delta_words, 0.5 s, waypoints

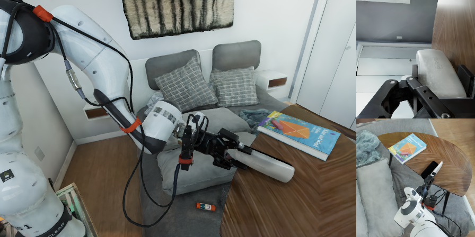R 179 378 373, 83 7 -56, -7 100 1, 59. Camera 404, -3 51 86, 100 6 0

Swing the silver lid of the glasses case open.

R right 5 up 4 tipright 1 close 40
